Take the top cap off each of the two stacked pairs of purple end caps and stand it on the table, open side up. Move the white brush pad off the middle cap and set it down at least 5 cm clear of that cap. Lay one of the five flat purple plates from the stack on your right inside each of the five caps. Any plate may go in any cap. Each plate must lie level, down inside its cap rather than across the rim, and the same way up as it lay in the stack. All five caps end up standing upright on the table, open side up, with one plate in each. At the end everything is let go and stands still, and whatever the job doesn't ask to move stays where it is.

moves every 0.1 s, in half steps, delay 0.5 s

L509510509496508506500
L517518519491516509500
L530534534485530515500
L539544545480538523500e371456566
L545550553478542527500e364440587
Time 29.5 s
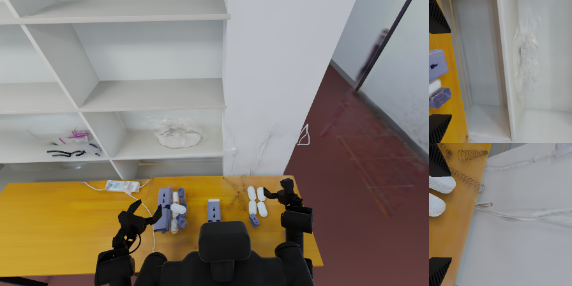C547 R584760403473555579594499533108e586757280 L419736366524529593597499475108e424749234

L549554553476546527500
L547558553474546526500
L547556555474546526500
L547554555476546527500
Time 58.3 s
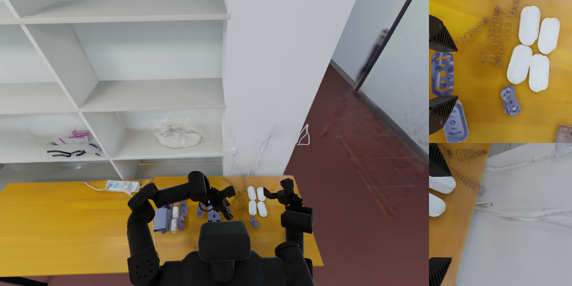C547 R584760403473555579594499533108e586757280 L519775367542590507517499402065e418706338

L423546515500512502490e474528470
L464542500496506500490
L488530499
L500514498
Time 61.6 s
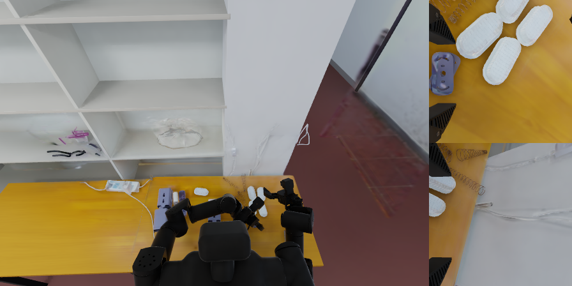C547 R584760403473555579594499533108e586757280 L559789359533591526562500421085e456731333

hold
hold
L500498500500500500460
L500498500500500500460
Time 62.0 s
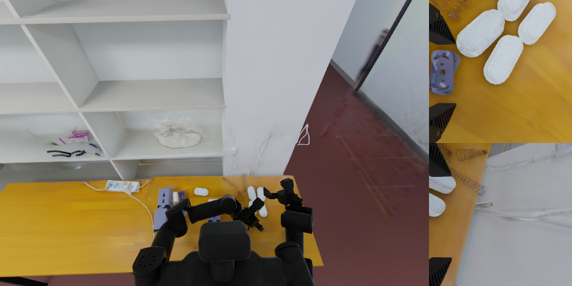C547 R584760403473555579594499533108e586757280 L560790358533591526562500421085e456731333

L500500500500500500460
L500500500500500500460
L500478500500500500460e495476516
L500456500500502500460e495466522
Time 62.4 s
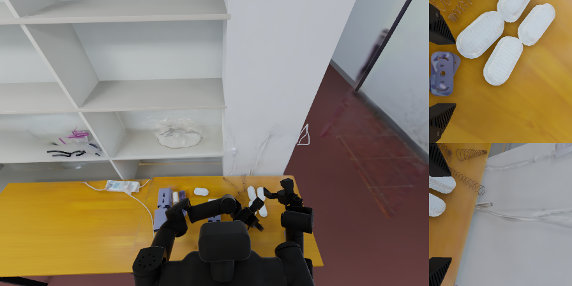C547 R584760403473555579594499533108e586757280 L559790359533591526562500421081e456730334

L470432506504506500490
L442422500502506500490
L408446504502512498490
L388476501502520498490
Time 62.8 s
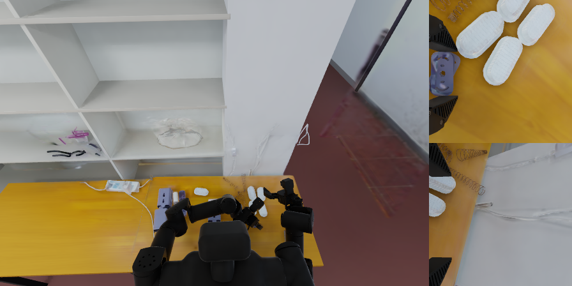C547 R584760403473555579594499533108e586757280 L559789358533591525562499421066e455729334

L372494500502520500490
L376494496502518500490
L374496496500516500490
L376496496500516500490e386476460
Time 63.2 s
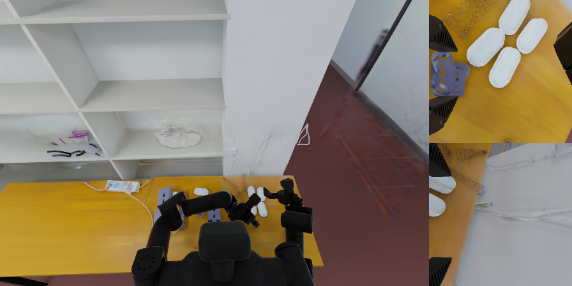C547 R584760403473555579594499533108e586757280 L553778358533591524560500420066e450724338

L374496498502516498490e385468450
L374494498502516500490
L374496494502516500490
L374496492502516500490
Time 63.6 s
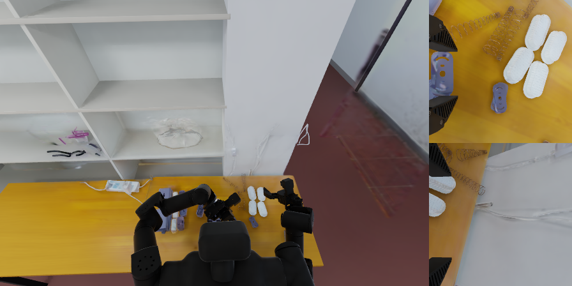C547 R584760403473555579594499533108e586757280 L524776357537591519546500411065e424721334

L371496488500518500490e396430401
L371500488500518502490
L371506488500520502490
L375508488500522500490
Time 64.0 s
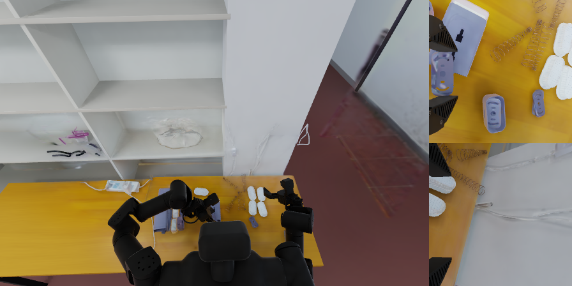C547 R584760403473555579594499533108e586757280 L498776357539591514535499406065e400715323

L398528491498512502490
L422546497498504502490
L462544494
L484534497
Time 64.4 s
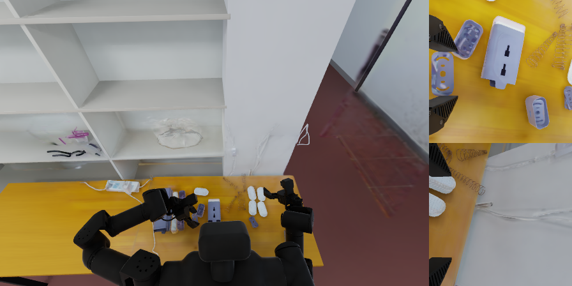C547 R584760403473555579594499533108e586757280 L474775356541591510524500403065e382705305

L500516500
L500508500
hold
hold
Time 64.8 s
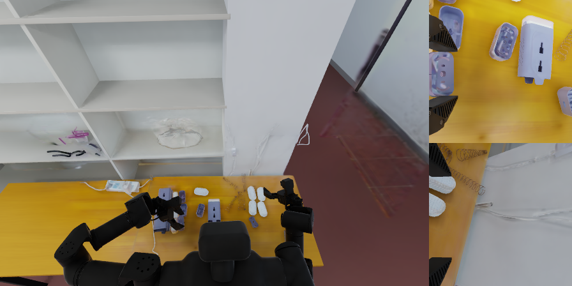C547 R584760403473555579594499533108e586757280 L454779355542590506513501401066e375698289

hold
hold
hold
hold
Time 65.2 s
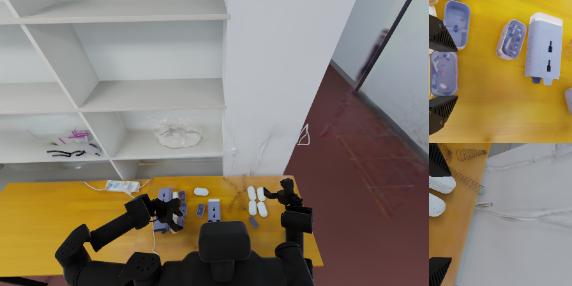C547 R584760403473555579594499533108e586757280 L452783354542591505513500401066e375699288

hold
L502502502
L504502502
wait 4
L500500500500500500521
L500500500500500500521
L504480500500498500518
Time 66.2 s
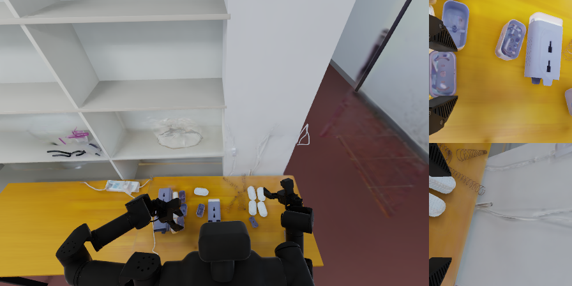C547 R584760403473555579594499533108e586757280 L452783354542591506513500401066e375699289

L508458501500498500508
L554454506502494498500
L594464508502488498500
L624478504502492498500
L628488506504492498500
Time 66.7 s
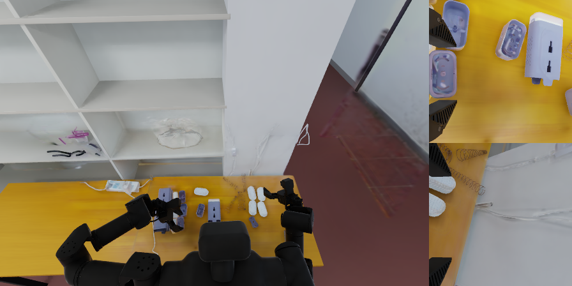C547 R584760403473555579594499533108e586757280 L452783354542591505514499401080e376699290

L630492504502490498500e574574595
L628494504502490498500e592586590
L632494507502488496500
L630494506500488496500
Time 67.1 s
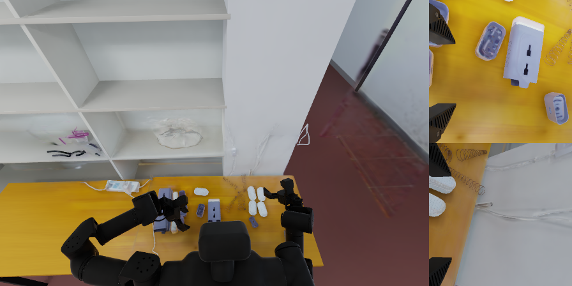C547 R584760403473555579594499533108e586757280 L465777355542591508521499402085e379702298

L630496506498488494500
L628498508498486496500e607522553
L626502506498486498500e595494554
L622502510500488500500
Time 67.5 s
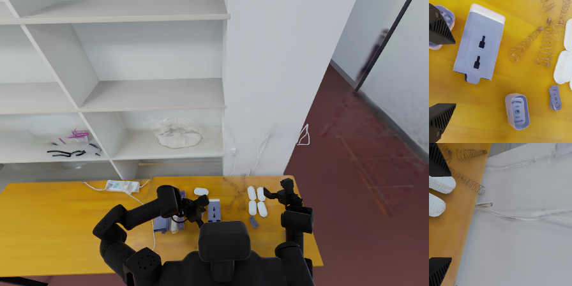C547 R584760403473555579594499533108e586757280 L489776356541590513528501404085e392714316

L624502504500488500500
L626502506500488500500
L620518504500488498500e599486520
L616534506500486498500e594492508
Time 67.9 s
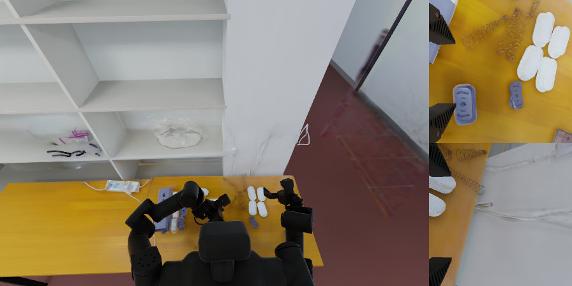C547 R584760403473555579594499533108e586757280 L520775357542589517538500407085e420727330

L568562504500490502500
L530578500
L504564500
L502536494
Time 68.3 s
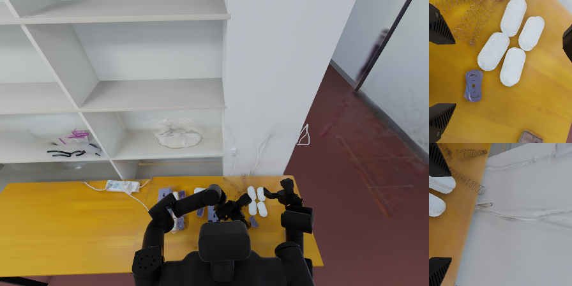C547 R584760403473555579594499533108e586757280 L543775358541589521545500411085e440726336

L502514500
L500504500
hold
hold
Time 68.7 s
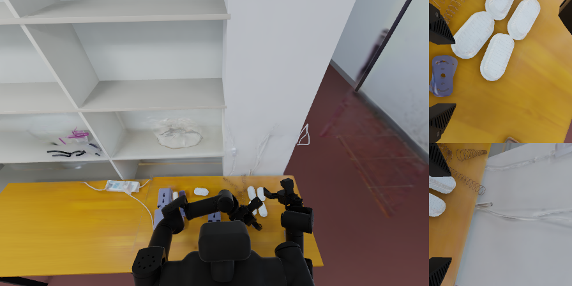C547 R584760403473555579594499533108e586757280 L559788359540588524551500414085e452728336

L502500502500498498460
L502498502500498498460
L500500500500500500460
L500498500500500500460
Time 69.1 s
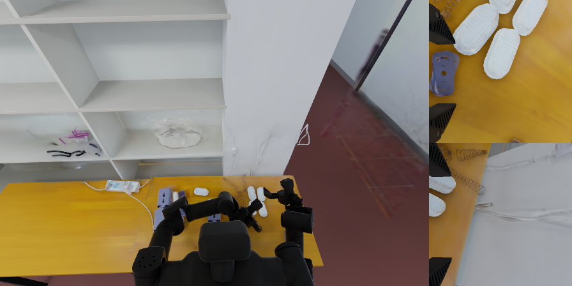C547 R584760403473555579594499533108e586757280 L559791358540589524551500414085e453729335

L500476500500500500460
L500456502500500500460e497470518
L478428507502502498490e474460524
L449414513504504500490
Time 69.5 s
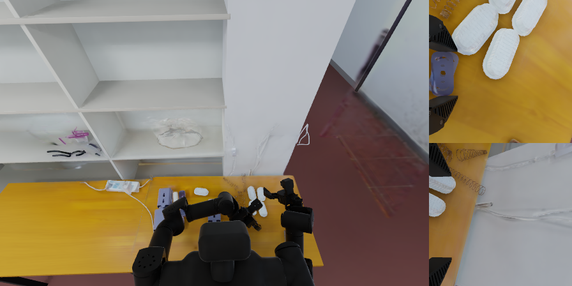C547 R584760403473555579594499533108e586757280 L560791358540588524552500414066e453729335

L412442520502514500490
L390472525502522498490
L372492528502518500490
L376492520502516500490
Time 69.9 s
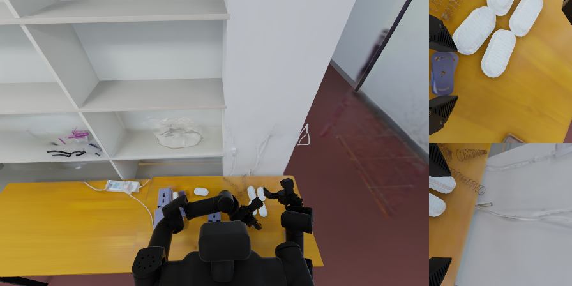C547 R584760403473555579594499533108e586757280 L559785358540589523551499414066e450726337

L376494520502516500490
L375494518502516500490e382454464
L375494518502516500490e385446454
L375498518502518500490
